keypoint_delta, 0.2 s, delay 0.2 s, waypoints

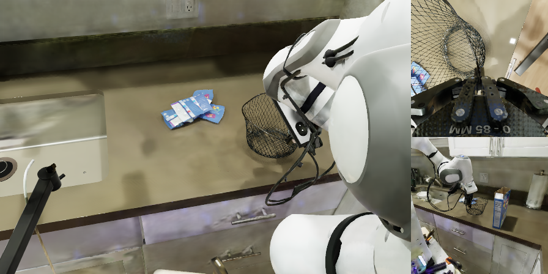R 240 624 614, -16 95 26, 39 30 -87, 4. Camera 734, 3 71 70, 100 -5 0

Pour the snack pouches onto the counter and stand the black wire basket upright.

R497511498506499505504497514
